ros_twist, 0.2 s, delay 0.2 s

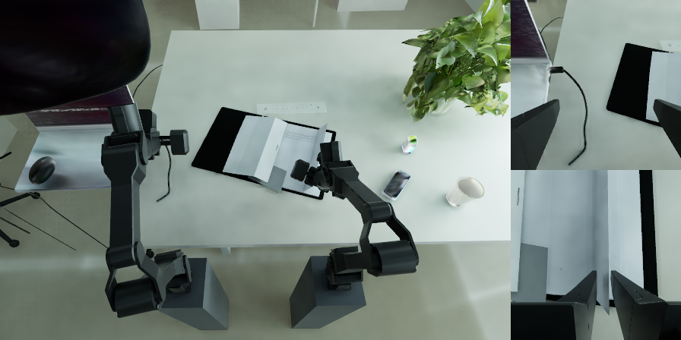R 306 -189 58, 51 13 -85, -29 -91 -31, 12. L 319 267 276, 77 1 -64, 1 -100 -1, 86. Camera -191 2 876, 55 0 -83, -1 -100 -1

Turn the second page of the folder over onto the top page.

right_twist: {linear: {x: -0.006, y: -0.013, z: 0.005}, angular: {x: 0.01, y: -0.01, z: 0.00}}
right_gripper: {position: 0.001}
left_twist: {linear: {x: 0.000, y: 0.000, z: 0.000}, angular: {x: 0.00, y: 0.00, z: 0.00}}
left_gripper: {position: 0.086}
